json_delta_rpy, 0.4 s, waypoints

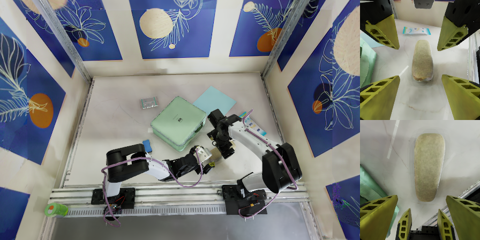R 207 -204 76, 3 2 -100, -87 -49 -4, 89. L 166 -147 53, 47 -77 -43, -85 -53 1, 77. Camera -154 -23 971, 50 1 -86, -3 -100 -2

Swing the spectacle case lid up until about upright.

{"right": {"position": {"x": -3.6, "y": -1.6, "z": -0.2}, "rotation": {"roll": -0.4, "pitch": 0.8, "yaw": 0.0}, "grip": 0.94}, "left": {"position": {"x": 1.5, "y": -10.2, "z": -7.6}, "rotation": {"roll": -2.0, "pitch": -0.8, "yaw": -1.5}, "grip": 0.84}}
